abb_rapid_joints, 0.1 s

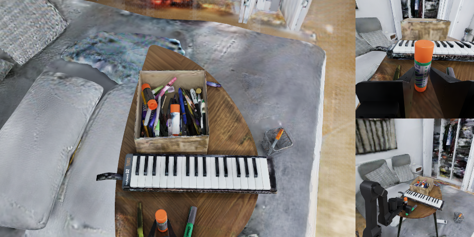R joints 11 106 8 82 1 0, 344 64 55, 95 17 -28, 18 -98 0, 20. Camera 152 -6 802, 55 8 -83, 13 -99 -1
MoveAbsJ [10.8,105.9,8.1,81.6,0.5,0.0], vmax, fine, tool0;
g_MoveTo 20.2;

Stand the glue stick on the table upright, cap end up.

MoveAbsJ [10.9,104.3,8.3,78.7,0.7,0.2], vmax, fine, tool0;
g_MoveTo 0.0;
